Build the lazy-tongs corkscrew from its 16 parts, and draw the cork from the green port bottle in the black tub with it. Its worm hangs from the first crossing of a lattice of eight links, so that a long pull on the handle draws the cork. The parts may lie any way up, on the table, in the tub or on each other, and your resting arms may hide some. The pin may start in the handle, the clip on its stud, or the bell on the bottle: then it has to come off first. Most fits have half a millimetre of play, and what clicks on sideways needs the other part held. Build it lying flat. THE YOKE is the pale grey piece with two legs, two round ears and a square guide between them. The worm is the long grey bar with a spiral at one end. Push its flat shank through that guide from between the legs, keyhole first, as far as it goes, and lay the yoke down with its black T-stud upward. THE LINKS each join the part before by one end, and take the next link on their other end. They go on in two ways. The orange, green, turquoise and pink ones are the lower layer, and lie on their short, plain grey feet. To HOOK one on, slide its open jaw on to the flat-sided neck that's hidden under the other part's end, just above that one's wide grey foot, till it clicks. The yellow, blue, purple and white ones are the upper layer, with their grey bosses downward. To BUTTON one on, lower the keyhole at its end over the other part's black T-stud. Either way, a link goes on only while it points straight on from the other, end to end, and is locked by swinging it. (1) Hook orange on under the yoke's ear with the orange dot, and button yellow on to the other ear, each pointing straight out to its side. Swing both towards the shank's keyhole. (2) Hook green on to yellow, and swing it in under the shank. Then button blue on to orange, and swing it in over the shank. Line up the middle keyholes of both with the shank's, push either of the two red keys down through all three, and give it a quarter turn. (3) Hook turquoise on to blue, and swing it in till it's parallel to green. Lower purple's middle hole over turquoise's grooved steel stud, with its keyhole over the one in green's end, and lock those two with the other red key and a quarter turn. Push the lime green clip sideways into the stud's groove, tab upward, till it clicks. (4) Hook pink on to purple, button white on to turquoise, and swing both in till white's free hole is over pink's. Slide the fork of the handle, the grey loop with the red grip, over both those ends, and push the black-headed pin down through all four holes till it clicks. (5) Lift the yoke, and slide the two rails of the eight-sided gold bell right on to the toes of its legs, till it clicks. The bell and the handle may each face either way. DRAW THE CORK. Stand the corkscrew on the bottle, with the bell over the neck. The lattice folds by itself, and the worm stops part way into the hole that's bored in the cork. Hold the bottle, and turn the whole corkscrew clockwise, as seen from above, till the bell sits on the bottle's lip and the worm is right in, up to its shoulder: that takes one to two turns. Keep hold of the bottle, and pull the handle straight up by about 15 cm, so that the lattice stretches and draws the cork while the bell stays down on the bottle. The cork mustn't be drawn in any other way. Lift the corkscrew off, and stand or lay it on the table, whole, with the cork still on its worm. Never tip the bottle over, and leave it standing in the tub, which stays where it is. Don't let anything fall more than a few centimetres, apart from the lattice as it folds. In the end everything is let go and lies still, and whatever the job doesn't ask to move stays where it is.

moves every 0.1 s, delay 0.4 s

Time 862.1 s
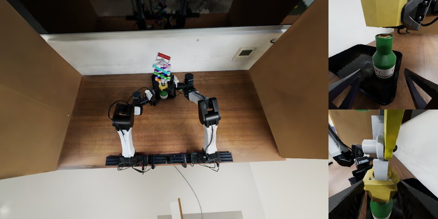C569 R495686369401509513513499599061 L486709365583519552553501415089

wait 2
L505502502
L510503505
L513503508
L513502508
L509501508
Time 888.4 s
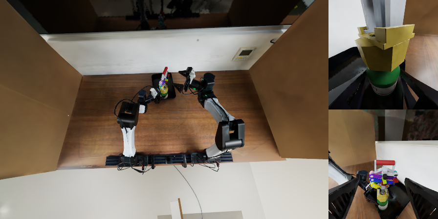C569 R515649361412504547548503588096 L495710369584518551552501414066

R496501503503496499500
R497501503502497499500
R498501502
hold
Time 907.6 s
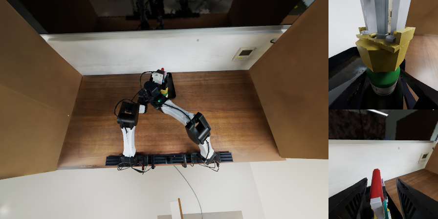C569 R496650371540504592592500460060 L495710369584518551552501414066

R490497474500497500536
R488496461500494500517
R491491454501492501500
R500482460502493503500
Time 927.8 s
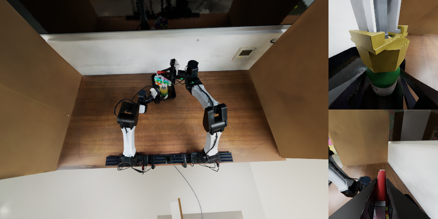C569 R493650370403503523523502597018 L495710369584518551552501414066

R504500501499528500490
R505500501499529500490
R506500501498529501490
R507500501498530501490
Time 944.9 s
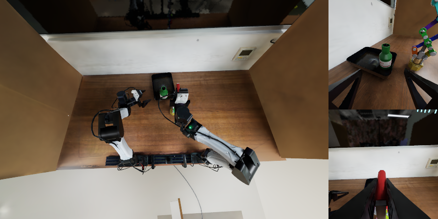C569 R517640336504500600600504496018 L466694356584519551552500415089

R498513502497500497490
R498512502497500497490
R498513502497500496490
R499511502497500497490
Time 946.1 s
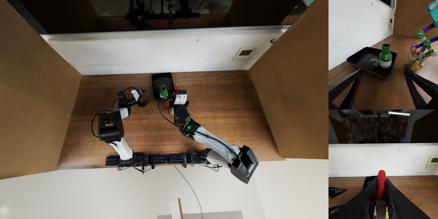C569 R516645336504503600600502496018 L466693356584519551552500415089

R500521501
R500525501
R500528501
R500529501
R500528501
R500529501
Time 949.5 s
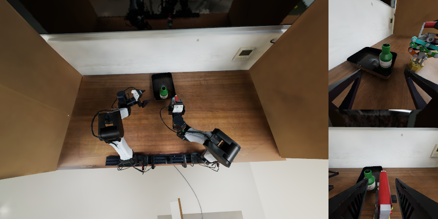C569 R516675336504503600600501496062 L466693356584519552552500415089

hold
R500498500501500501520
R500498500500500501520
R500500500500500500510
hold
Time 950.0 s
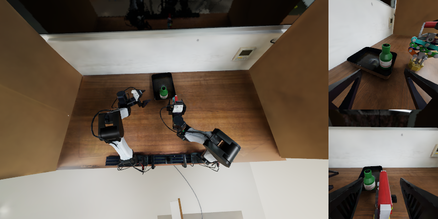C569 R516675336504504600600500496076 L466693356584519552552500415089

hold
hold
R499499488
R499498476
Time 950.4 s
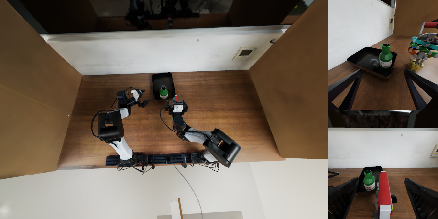C569 R516675336504503600600501496096 L466693356584519552552500415089

R500494464
R502490458
R505492461500503501500
R507492467499504500500
R507493473499505500500
R507491476500504502500
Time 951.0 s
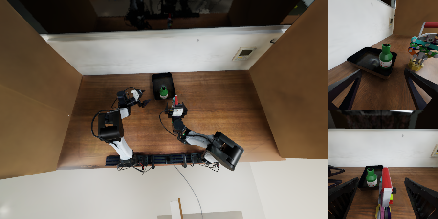C569 R514674328501503600600501499096 L466693356584519552552500415089

R507493480500504502500
R507496484500504501500
R506494483500503501500
R505492479
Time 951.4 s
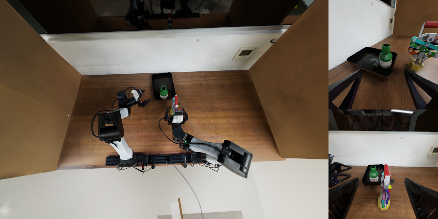C569 R514671318501503600600500499096 L466693356584519552552500415089

R505493484
R505496492500503502500
R505501497499503501500
R503501498
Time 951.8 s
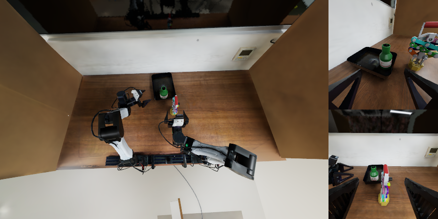C569 R514668312501503600600500499096 L466693356584519552552500415089

R502499498
R501498498
R501499498
hold
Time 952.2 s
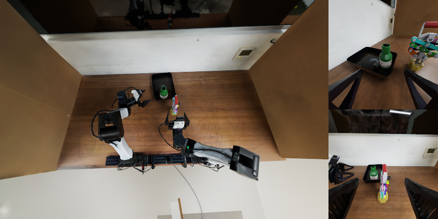C569 R515667310503503600600499497096 L466693356584519552552500415089

hold
hold
hold
hold
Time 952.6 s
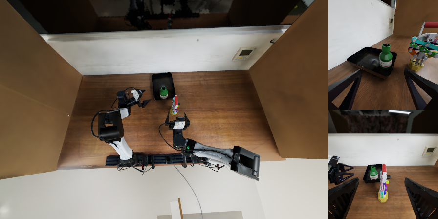C569 R515667309503503600600501497096 L466693356584519552552500415089

hold
hold
hold
hold
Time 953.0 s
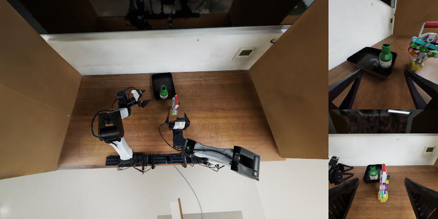C569 R516667309504503600600501496096 L466693356584519552552500415090

hold
hold
hold
hold
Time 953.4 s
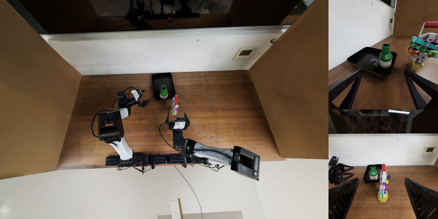C569 R516667309504503600600501496096 L466693356584519552552500415090

hold
hold
hold
hold
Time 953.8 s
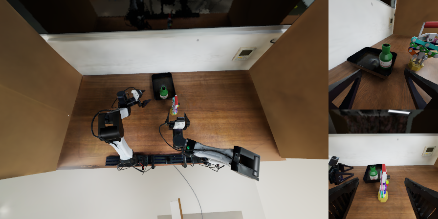C569 R516667309504503600600501496096 L466693356584519552552500415090

done
